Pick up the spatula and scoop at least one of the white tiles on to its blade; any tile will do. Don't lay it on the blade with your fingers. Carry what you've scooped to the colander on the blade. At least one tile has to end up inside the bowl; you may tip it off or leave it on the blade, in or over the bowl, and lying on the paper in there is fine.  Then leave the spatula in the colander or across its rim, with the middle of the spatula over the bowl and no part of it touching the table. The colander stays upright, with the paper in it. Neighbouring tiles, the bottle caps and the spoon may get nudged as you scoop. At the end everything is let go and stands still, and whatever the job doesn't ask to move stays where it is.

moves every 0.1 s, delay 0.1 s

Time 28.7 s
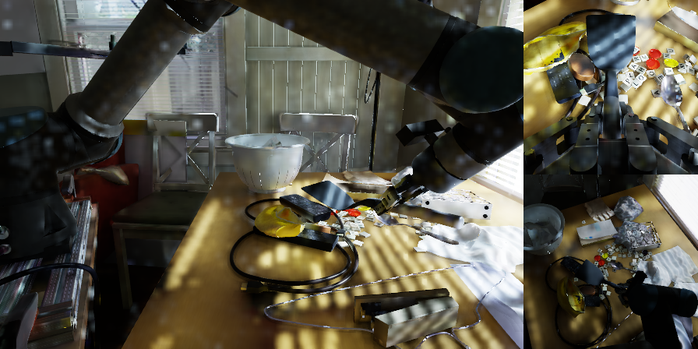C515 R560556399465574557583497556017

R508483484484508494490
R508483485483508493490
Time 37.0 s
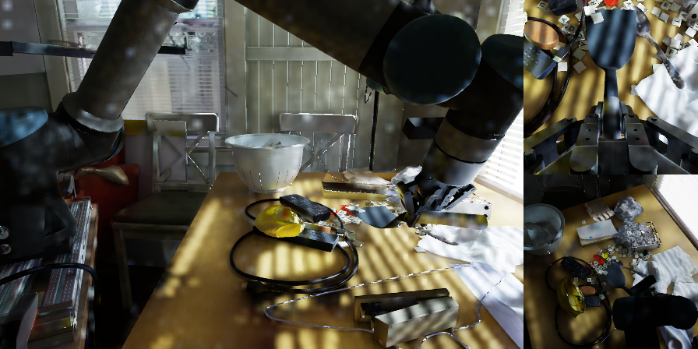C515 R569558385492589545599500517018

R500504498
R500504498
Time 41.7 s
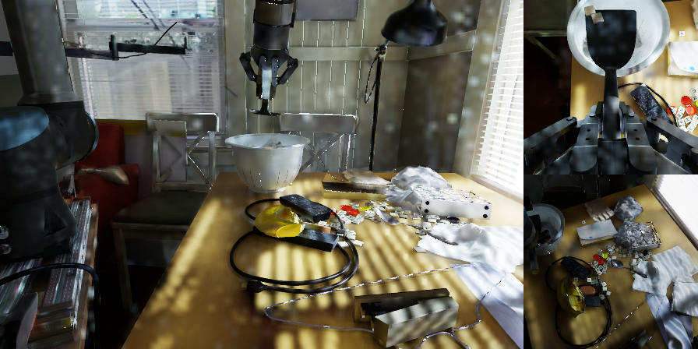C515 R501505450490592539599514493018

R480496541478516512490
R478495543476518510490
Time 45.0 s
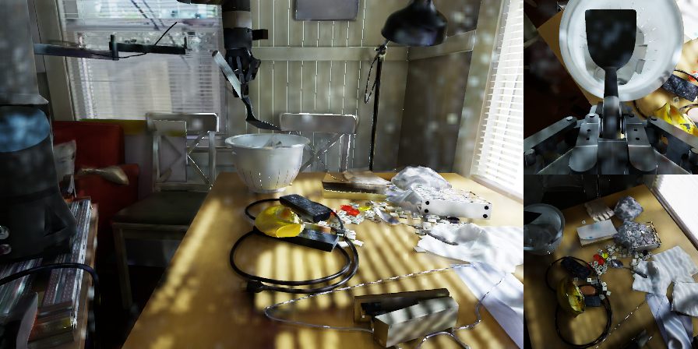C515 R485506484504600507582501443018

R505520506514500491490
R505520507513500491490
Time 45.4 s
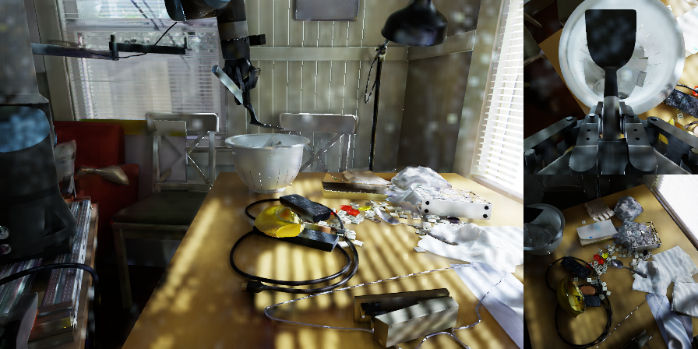C515 R487512485512598519582501443018

R504516506511500493490
R504517506511500493490
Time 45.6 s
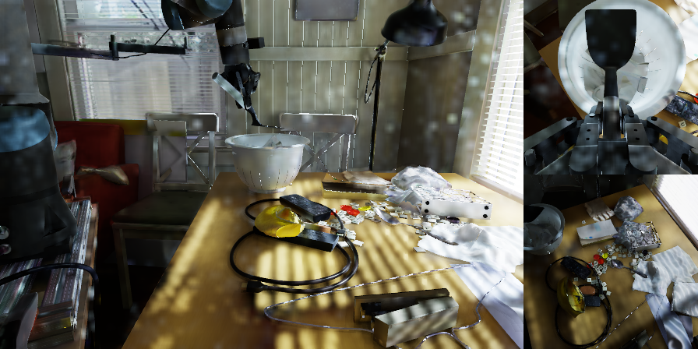C515 R488514487516596524582501443018

R504518506512500493490
R505520507512500493490
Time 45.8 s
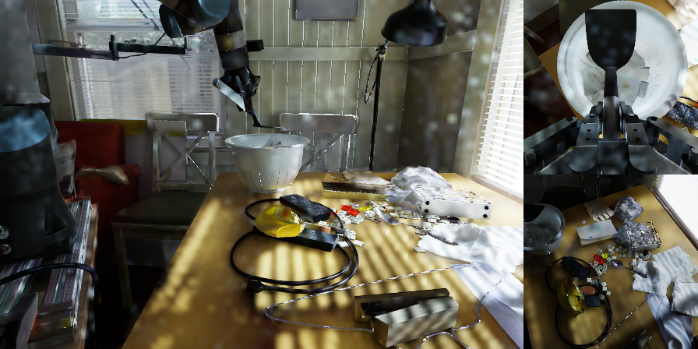C515 R488516487518595527582501443018

R504519506511500493490
R505520506511500494490
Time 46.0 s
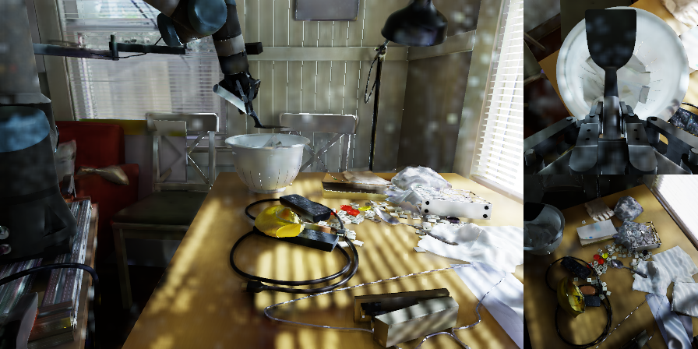C515 R489518488521592532583501444018

R505521506511500494490
R505522506512500494490
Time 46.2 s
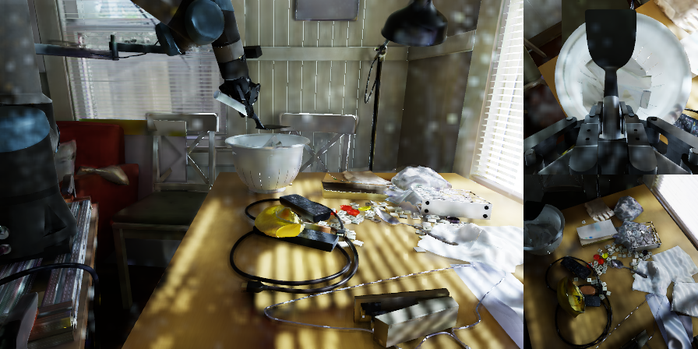C515 R489520489523590536583501444018

R505523507512500494490
R505523507512500494490
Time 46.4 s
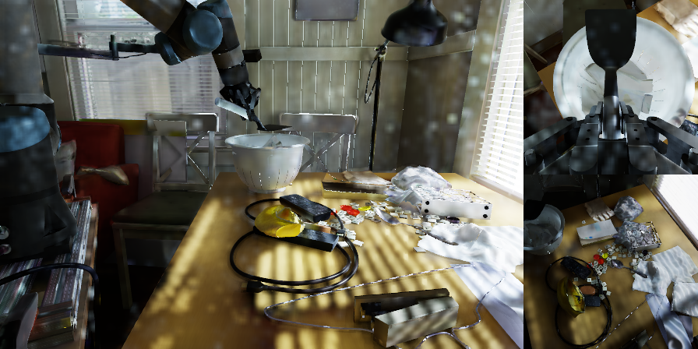C515 R490523490526587542583502444018

R504518505509500496490
R504517504509500496490
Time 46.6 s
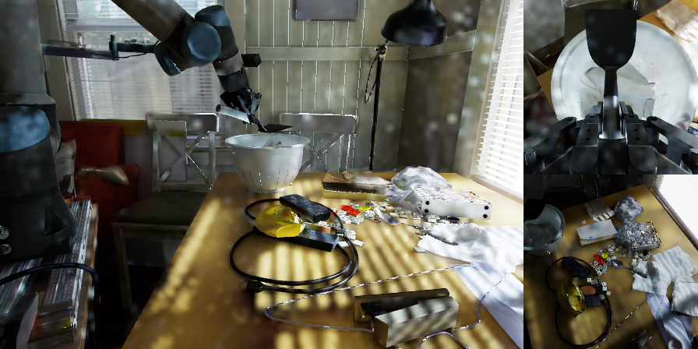C515 R491525491528585545583503444018

R503516504508500496490
R503516504508500496490
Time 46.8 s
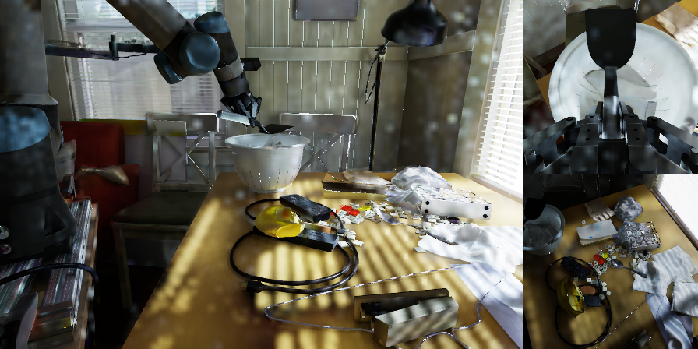C515 R492528492529582549583503444018

R503516504507500497490
R503515504507500497490
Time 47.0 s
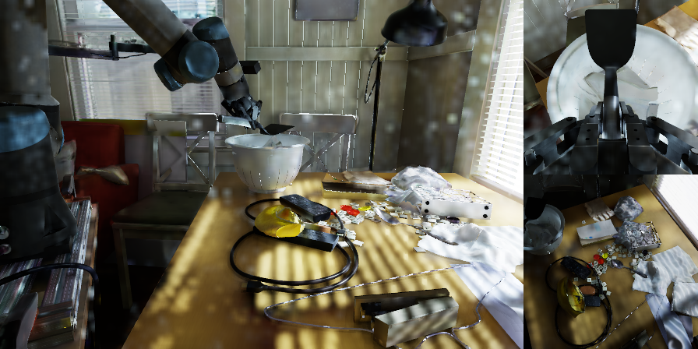C515 R492529492531581551583503444018

R503514504507500497490
R503512503506500498490
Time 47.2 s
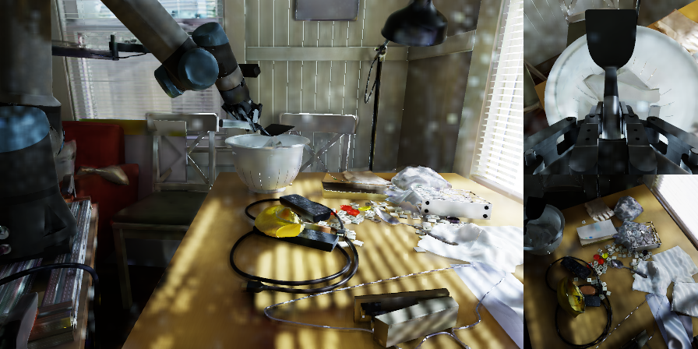C515 R492531493532579553583504445018

R502512503505500498490
R501511502504501498490
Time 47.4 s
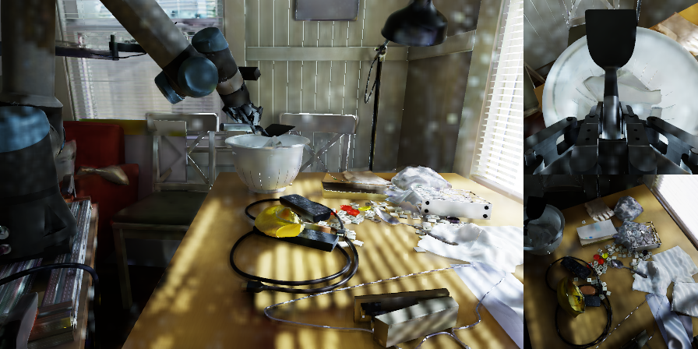C515 R493532494532577555583504445018

R501510501503501498490
R500510501503501499490
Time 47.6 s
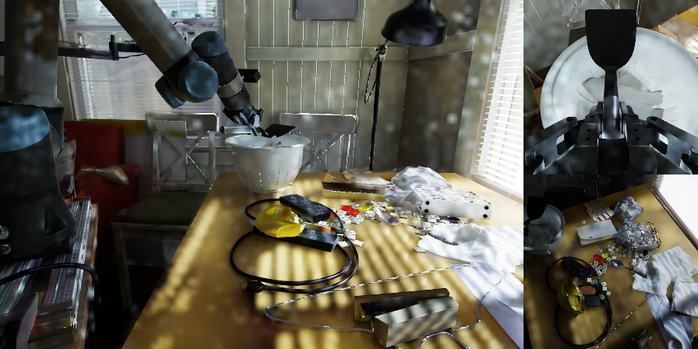C515 R493533494533576556583504445018

R500509500
R500508500503500499490
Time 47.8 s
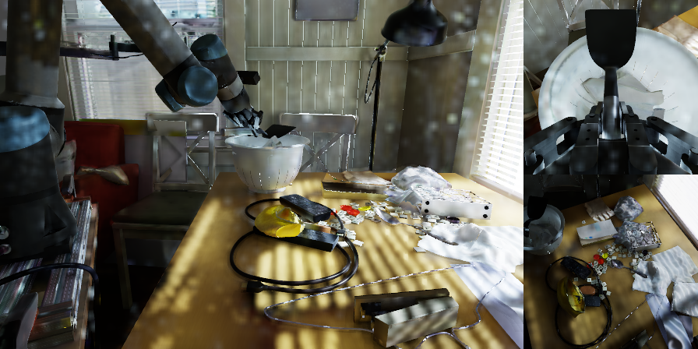C515 R493534494534575557583504445018

R500507500
R500507500
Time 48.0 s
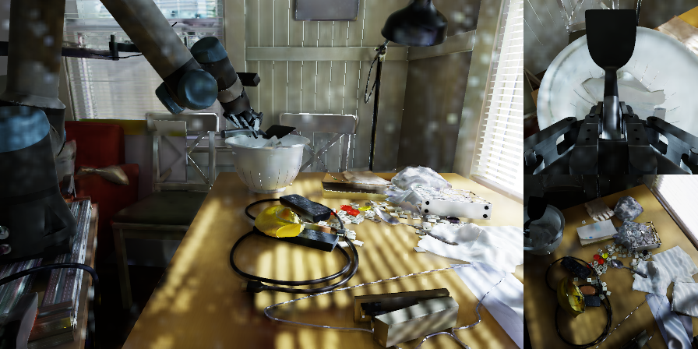C515 R494535494534574558583505445018

R500506500
R500506499
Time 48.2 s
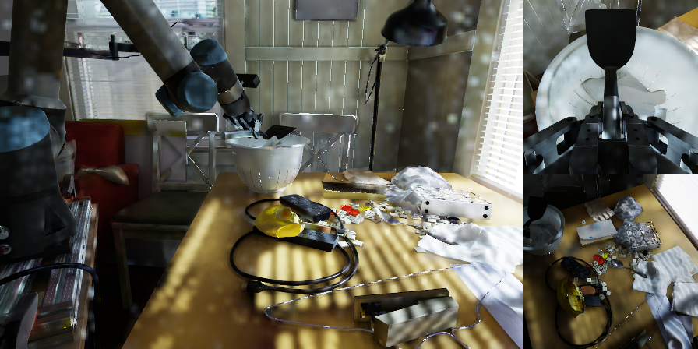C515 R494536495535573558583505445018

R499505499
R499505499501500499490
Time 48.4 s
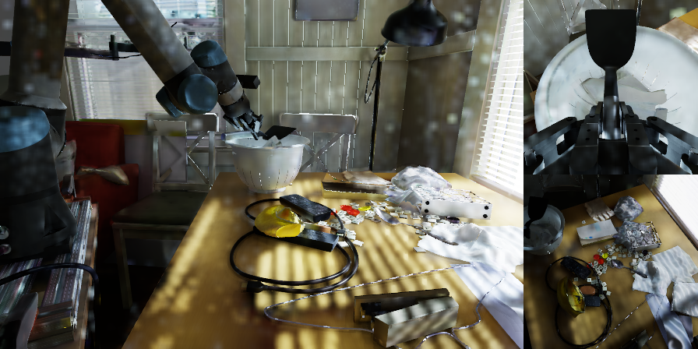C515 R494537495535573559583505445018

R499505499
R499505499
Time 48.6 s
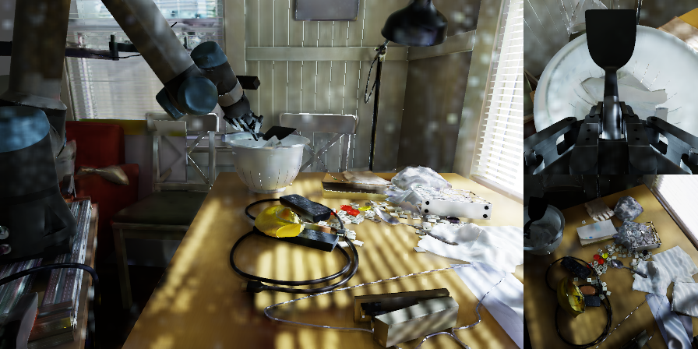C515 R494537495535573559583505445018

R499505499
R499505499501500500490
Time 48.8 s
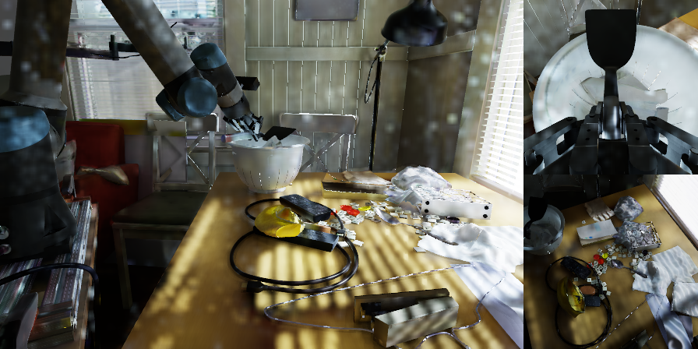C515 R494538495535573559583504445018

R499505499
R499505499
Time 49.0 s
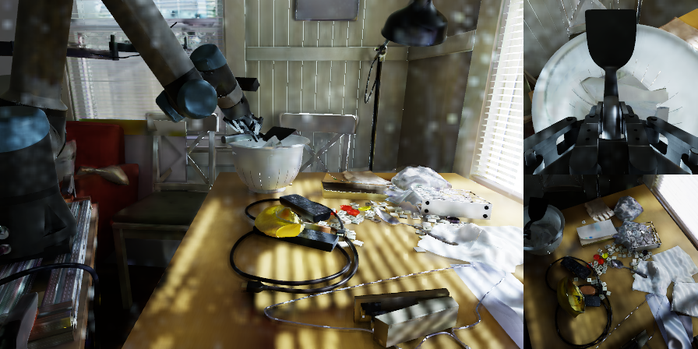C515 R494538495535572559583504445018

R500505499502500500490
R500504499
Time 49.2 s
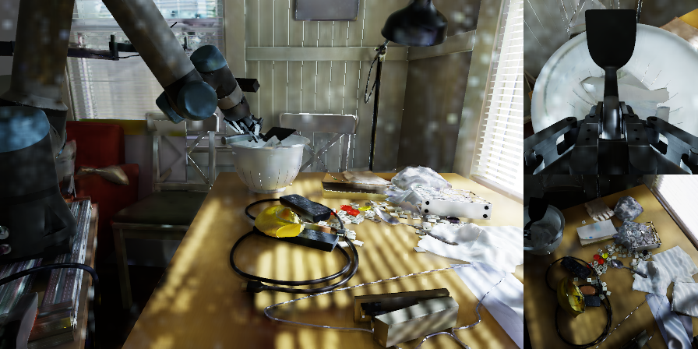C515 R494539495535572560583505445018

R499503499
R499502499
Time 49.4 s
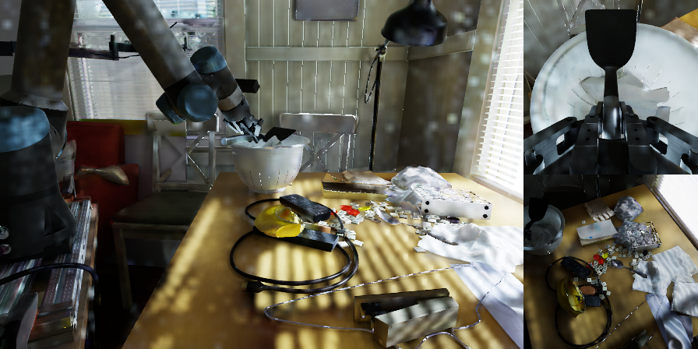C515 R494539495535572560584505445018

R499502499
hold
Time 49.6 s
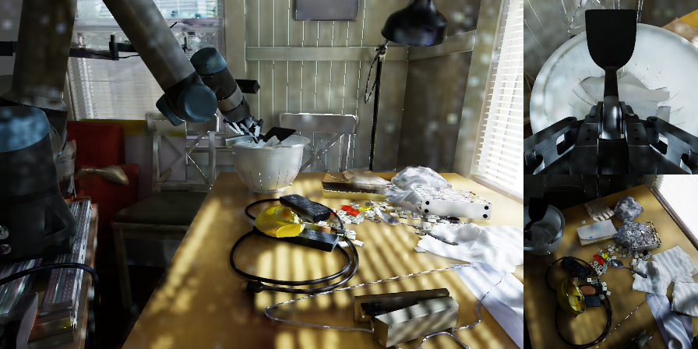C515 R494539495535571560584505445018

hold
hold
